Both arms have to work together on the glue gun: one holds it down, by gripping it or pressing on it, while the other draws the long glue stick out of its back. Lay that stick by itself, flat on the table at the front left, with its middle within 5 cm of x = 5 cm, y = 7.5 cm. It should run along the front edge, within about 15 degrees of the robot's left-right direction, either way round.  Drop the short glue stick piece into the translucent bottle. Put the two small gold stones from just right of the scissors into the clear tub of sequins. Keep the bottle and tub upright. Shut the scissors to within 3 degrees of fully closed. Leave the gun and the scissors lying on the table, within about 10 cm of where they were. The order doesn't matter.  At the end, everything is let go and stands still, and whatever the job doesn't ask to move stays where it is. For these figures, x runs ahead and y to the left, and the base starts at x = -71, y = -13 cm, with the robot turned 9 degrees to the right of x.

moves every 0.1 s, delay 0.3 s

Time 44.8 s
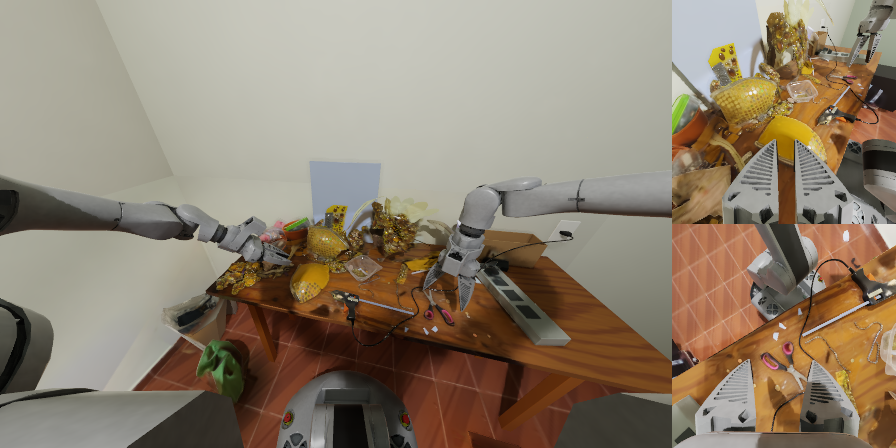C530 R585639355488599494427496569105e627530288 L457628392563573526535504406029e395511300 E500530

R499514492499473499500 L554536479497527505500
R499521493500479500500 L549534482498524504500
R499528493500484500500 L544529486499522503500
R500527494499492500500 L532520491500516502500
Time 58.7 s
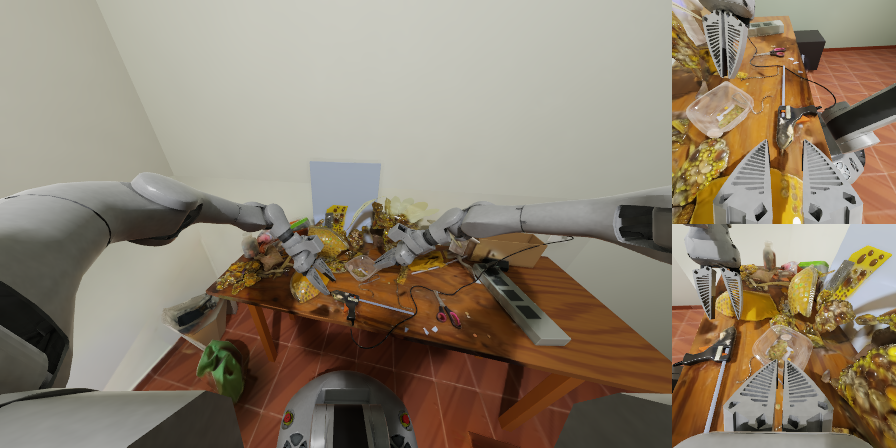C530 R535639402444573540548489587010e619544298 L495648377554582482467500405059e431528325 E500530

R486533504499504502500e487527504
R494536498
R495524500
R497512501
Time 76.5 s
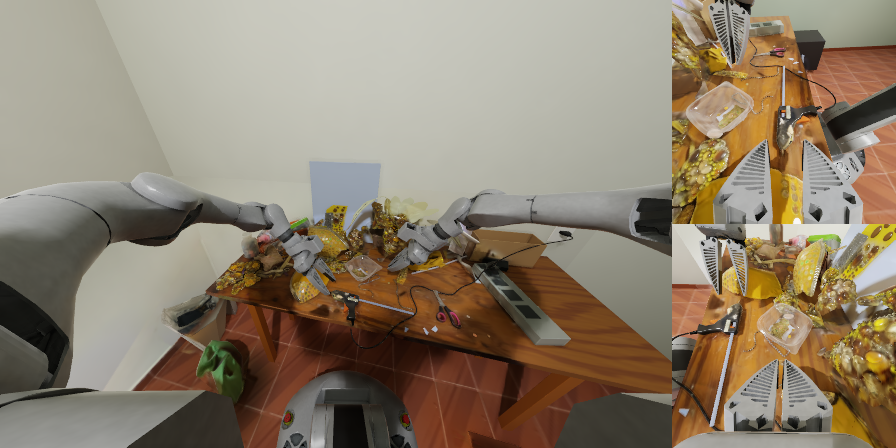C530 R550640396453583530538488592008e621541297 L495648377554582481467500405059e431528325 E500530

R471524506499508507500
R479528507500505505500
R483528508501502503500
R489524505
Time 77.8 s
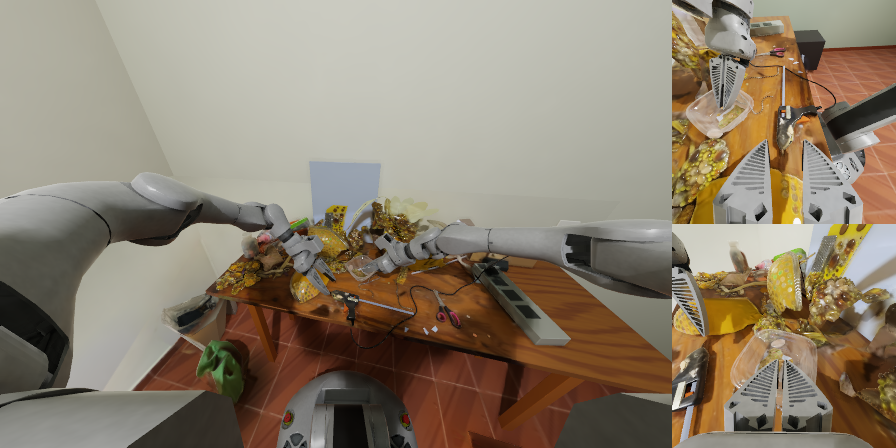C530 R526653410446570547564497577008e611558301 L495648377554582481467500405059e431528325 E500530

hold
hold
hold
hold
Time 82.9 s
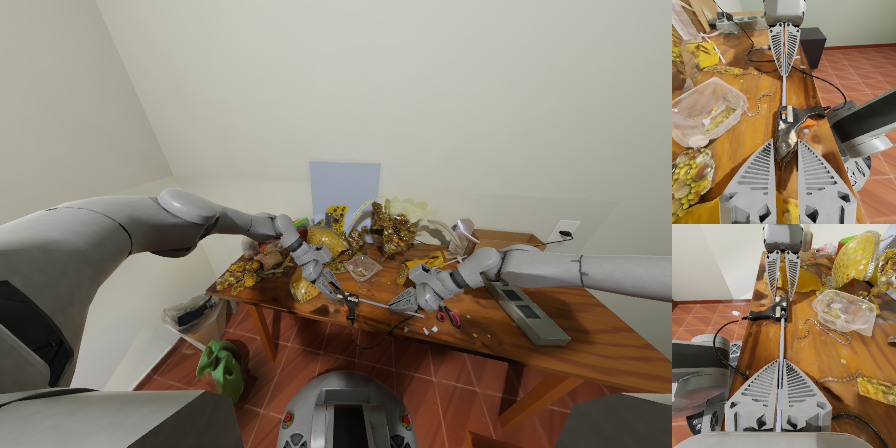C530 R546657363438574525533497594005e630552273 L502658375554582481467501406039e436535326 E500530

R511480497
R506477500
R505479503
R502488503
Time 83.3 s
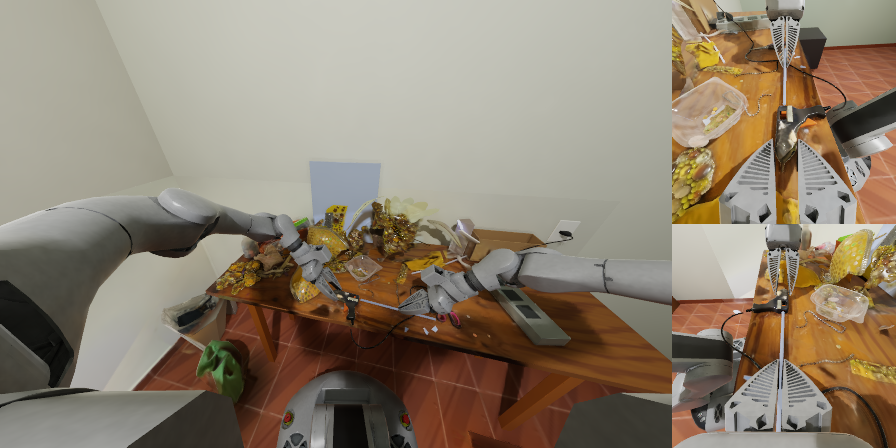C530 R553656360438575524534497594005e632550269 L502658375554582481467501406039e436535326 E500530

R501495503
R500498502
R500498502
R500498502
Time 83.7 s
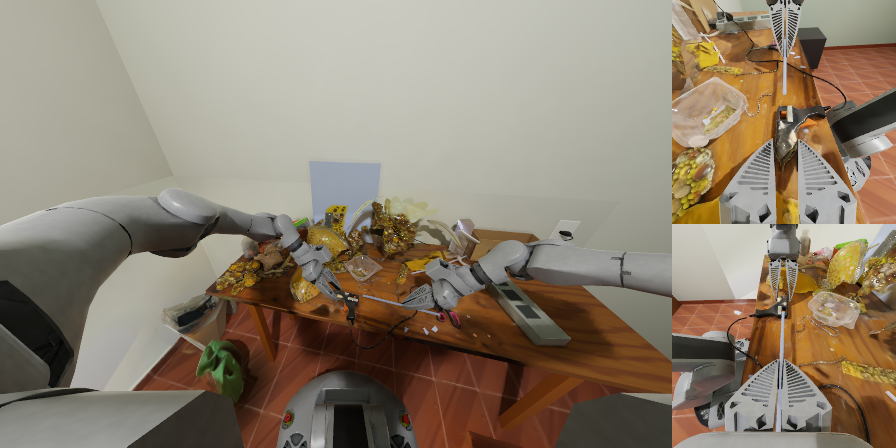C530 R555649360438575524534497594005e633547266 L502658375554582481467501406039e436535326 E500530

R500498502
hold
hold
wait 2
L500501501500500500523
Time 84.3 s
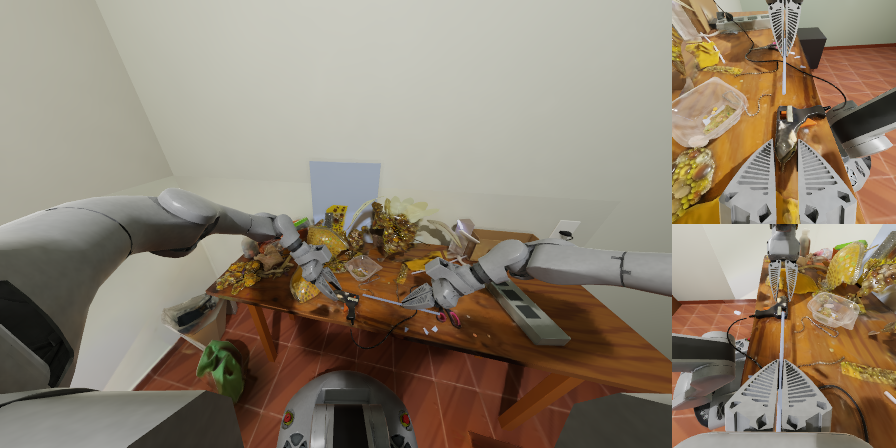C530 R554649360438575525533497594005e633547266 L502658375554582481467501406039e436535326 E500530

L500501501500500500523
L501501500500500500515
L501500499
hold
hold
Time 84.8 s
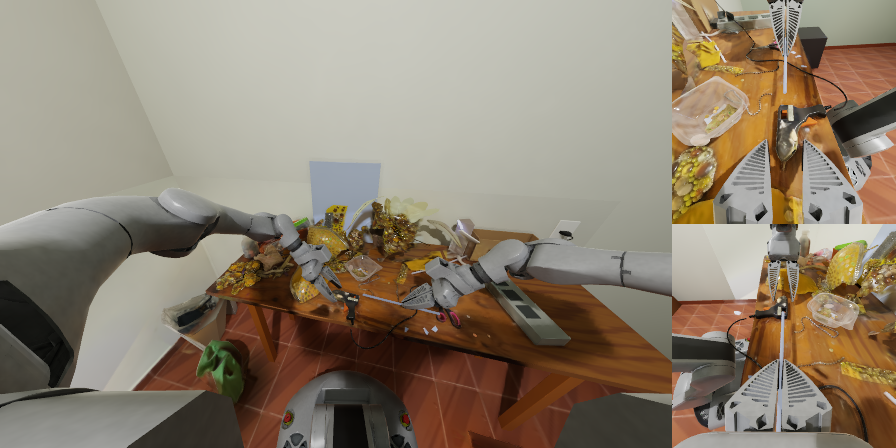C530 R554648360438574525533497594005e633547266 L502658376554582482467501406060e436535326 E500530

hold
R497493500 L495494502
R494486501 L490487504
R479480502 L480476506
R467478503 L472468508500499500500
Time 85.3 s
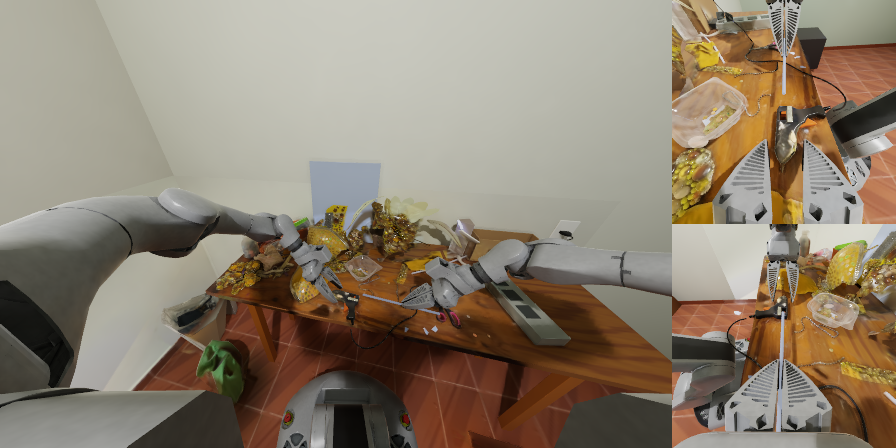C530 R554648360438575525534497594005e633547267 L502657376555582481467501406060e436534326 E500530

R452486504 L462464513500493499500
R442495505 L454463516500488498500
R437499504500498500495 L446468519500483498500
R436499503 L444472520500479497500
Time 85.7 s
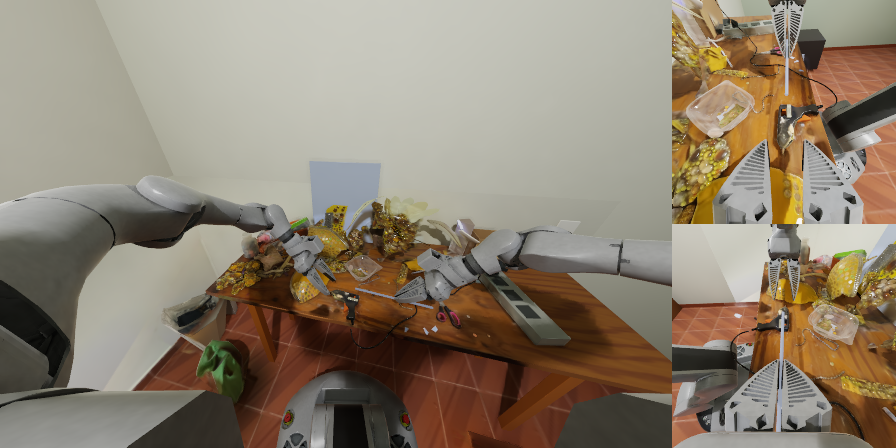C530 R545641361438575525534497594005e632546269 L493647378555582483468501405060e430528325 E500530

R436500503500497500495 L443475520500478497500
R435500503 L442475520500477497500
R436500504e469519540 L442475520501477497500e458490466
R437501503e465521537 L442475519501478497500e461493464
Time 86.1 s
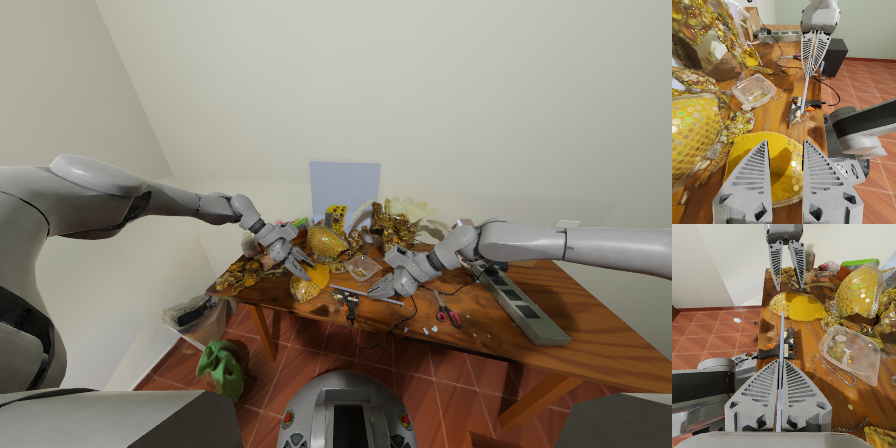C530 R521640363438575524534497594005e627549283 L473636386560580496492501400060e413519317 E500530

R437508497498498499495 L439479515500478498500
R437505500 L439480514500478499500
R436501502500498500495 L440479514500478499500
R436501501 L441478514500479498500
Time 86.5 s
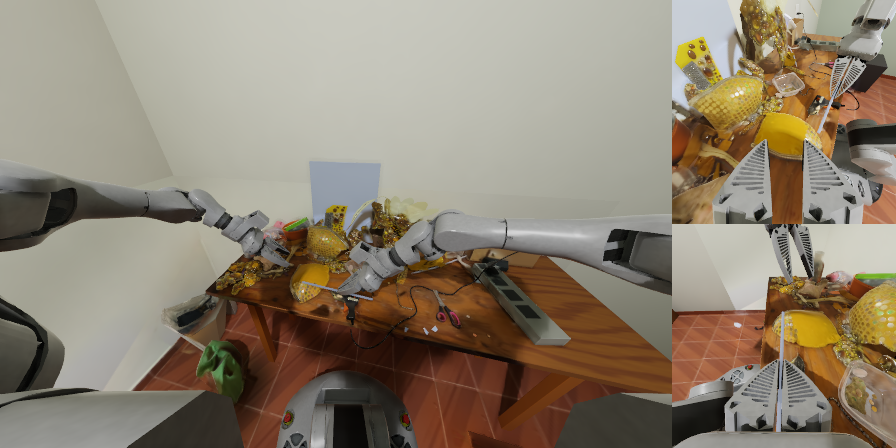C530 R496639366438574524532497595005e614555299 L450626395561577516523501403060e398514305 E500530

R435501502e445519522 L441479512500480499500
R435502502500498500495e442519517 L439480511500479499500
R439506498 L447481509501481499500e487499476
R442504500 L454484507501484500500
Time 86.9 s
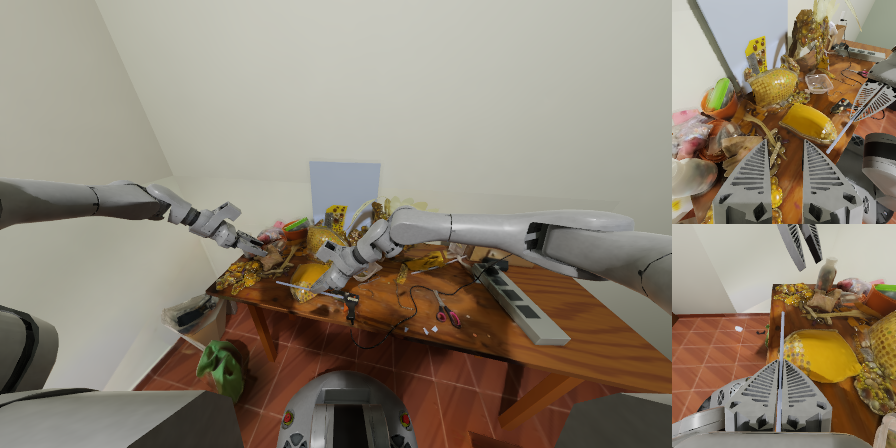C530 R471638368437575523531497595005e596559312 L425618401555577533551501414060e390511294 E500530

R451506502 L467490505500490500500
R460510502500499500495 L478493504500493500500
R469519502 L490496502500496500500
R473525500 L498497501
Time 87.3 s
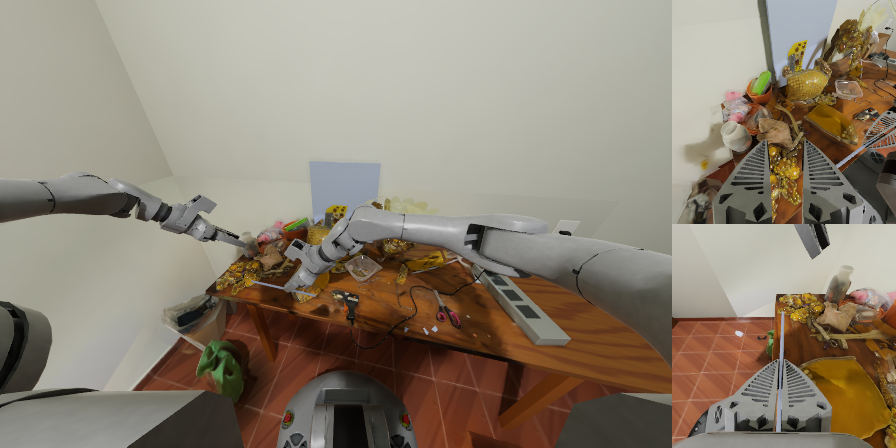C530 R448639370437575521530497595005e575564317 L405611405545576546570501429060e385510285 E500530

R481524499
R487519499
R494512499
R497506499e497507496
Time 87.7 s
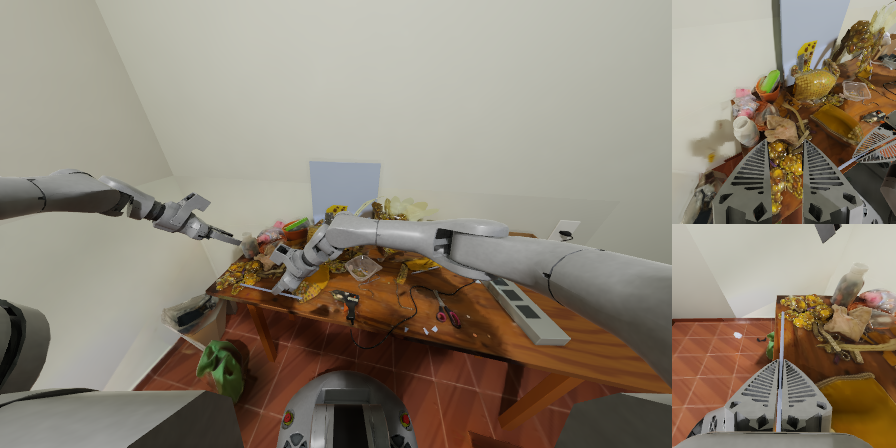C530 R436646371437575521529497596005e562566317 L400610406543577548574501432060e385509284 E500530

R499503499e499506497
R500503498
R500503499
R500502499
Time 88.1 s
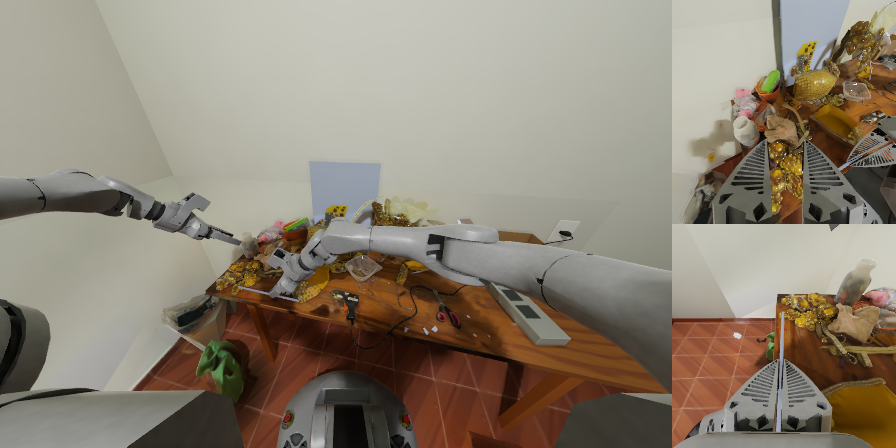C530 R434649372437575521529497596005e559568316 L400610406543577548574501432060e385509284 E500530

R500502499
hold
hold
hold
hold
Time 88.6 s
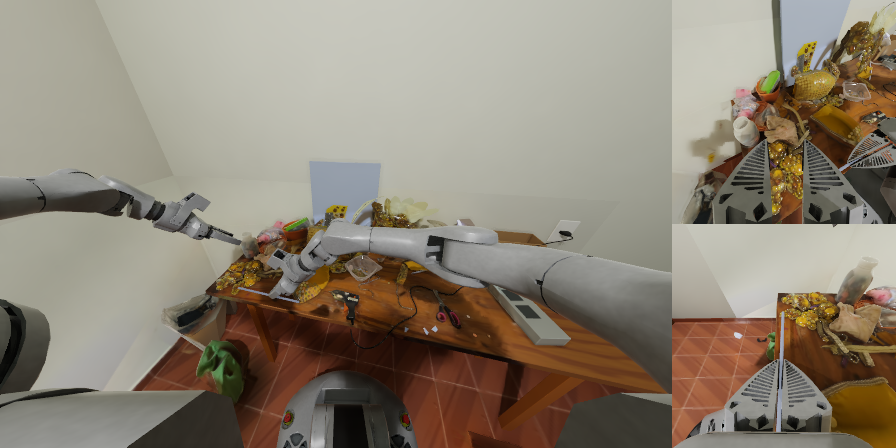C530 R434649371437575521529497596005e559569315 L400610406543576548574501432060e385509284 E500530

R500506502
R501512504
R501515503
R500514501
R499513500
R499512499
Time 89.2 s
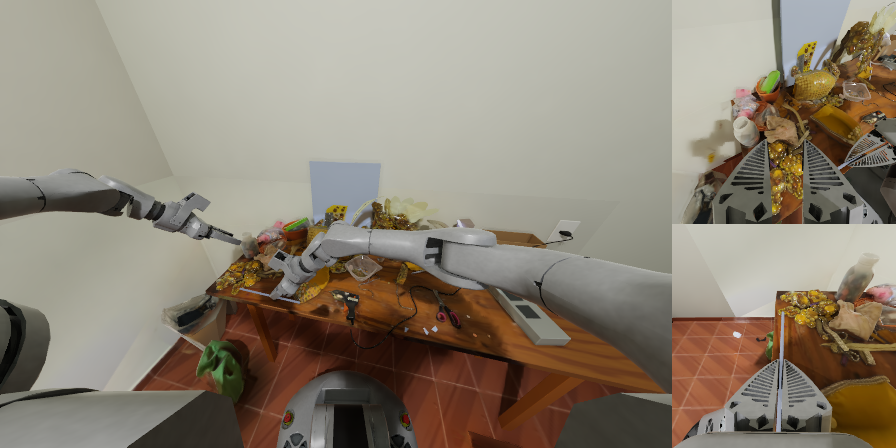C530 R434652372437575521529497596005e558570315 L400610406543576548574501432060e385509284 E500530

R499507499
R500503499
hold
hold
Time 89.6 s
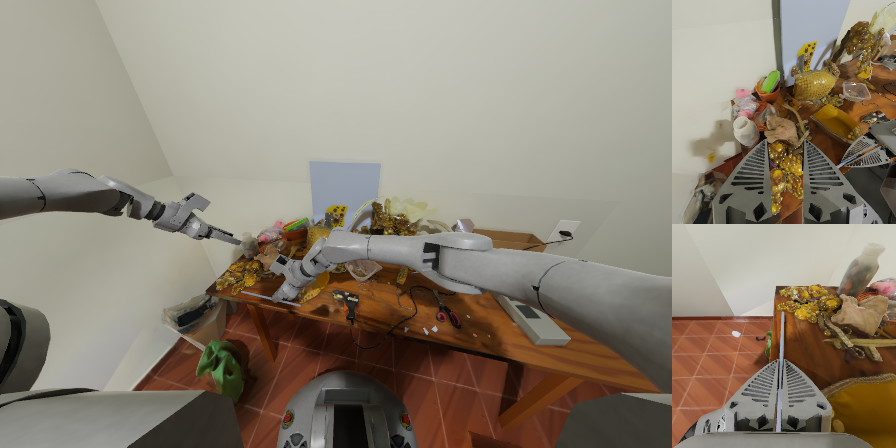C530 R434657373437575521529497596005e557571313 L400610406543576548574501432060e385509284 E500530

R500501500500500501515
R500501500500500501515
R500501499500500500512
hold
hold
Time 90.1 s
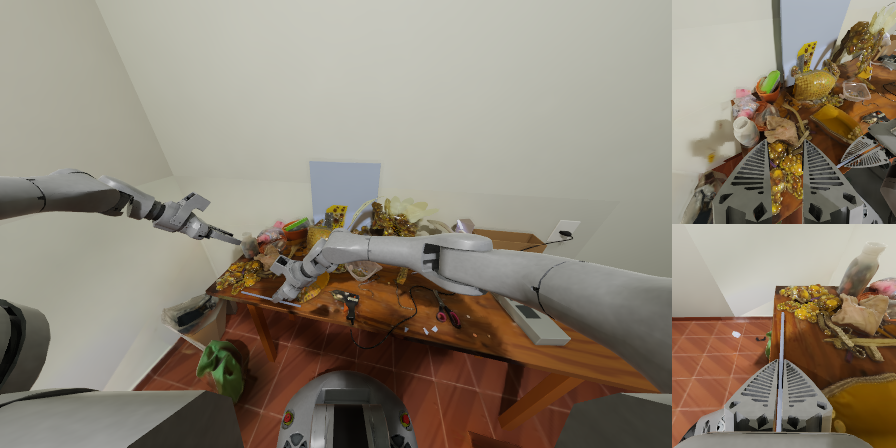C530 R434657373437575521529497596012e557572313 L400610406543576548574501432060e385509284 E500530

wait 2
R500492500
R500483500
R509467500500501500531
R518456499501501500531
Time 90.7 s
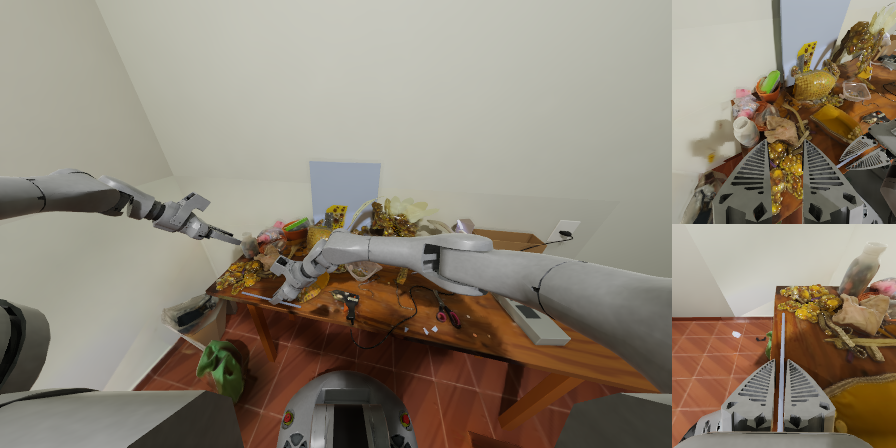C530 R434657372437575521529497596018e558571313 L400610406543576548574501432060e385509284 E500530

R526456498501500500517
R529459497
R524469499
R517478501e513497501
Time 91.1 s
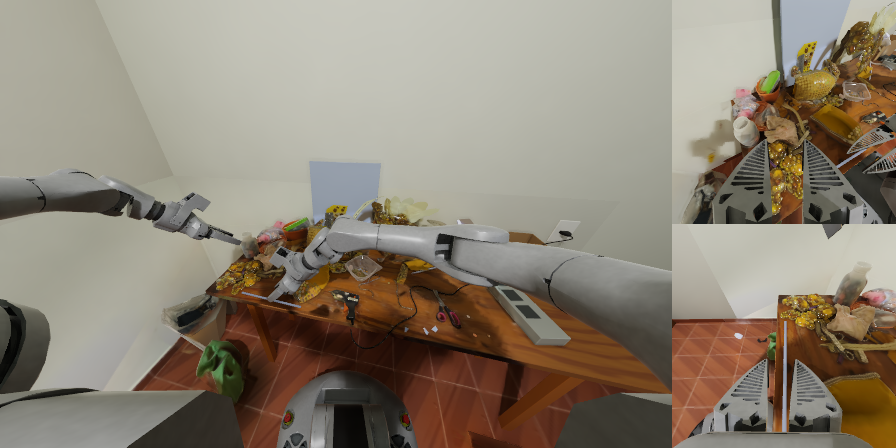C530 R438644369437574521529497596047e564568316 L400610406543576548574501432060e385509284 E500530

R509489502e504501499
R504499500
hold
hold
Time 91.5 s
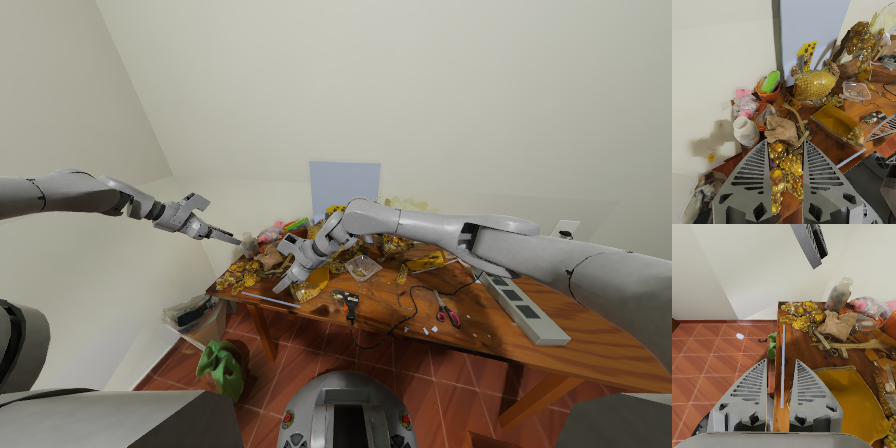C530 R445633369436574522529497596048e572564317 L400610406543576548574501432060e385509284 E500530

hold
hold
hold
hold
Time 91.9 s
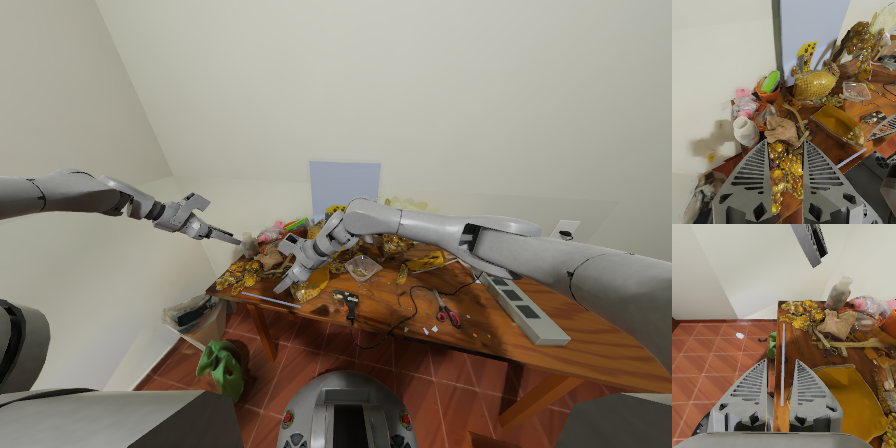C530 R446633368437574522529497596048e573565317 L400610406543576548574501432060e385509284 E500530

hold
hold
hold
hold
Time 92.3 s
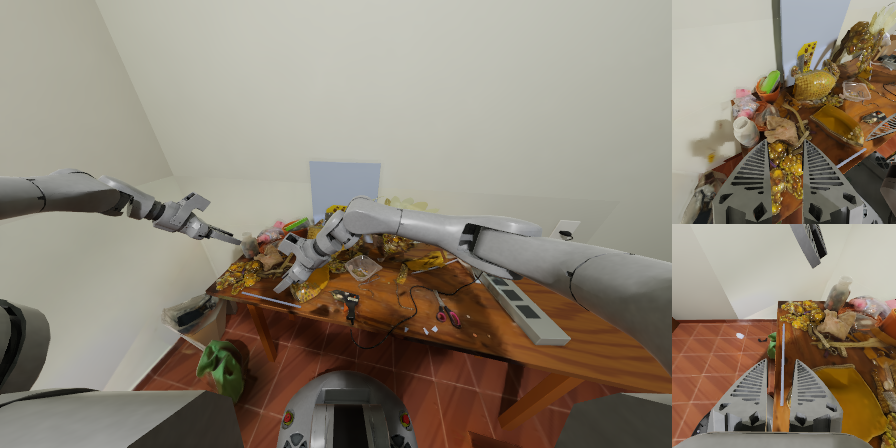C530 R446632369437574522529497596048e573565317 L400610406543576548574501432060e385509284 E500530

hold
hold
hold
hold
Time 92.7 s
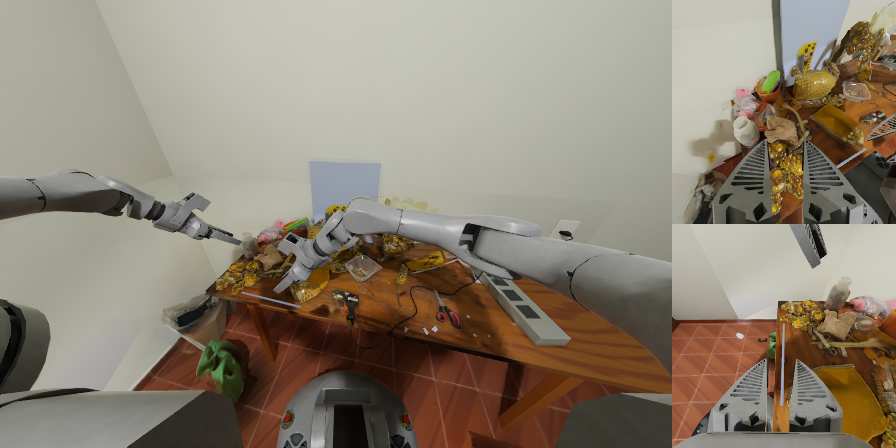C530 R446632369437574522529497596048e573565317 L400610406543576548574501432060e385509284 E500530

hold
hold
hold
hold
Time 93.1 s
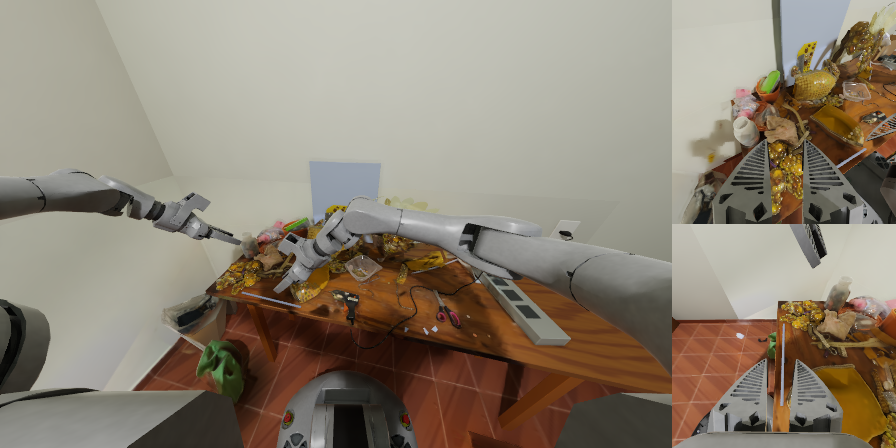C530 R446632369437574522529497596048e573565317 L400610406543576548574501432060e385509284 E500530

done
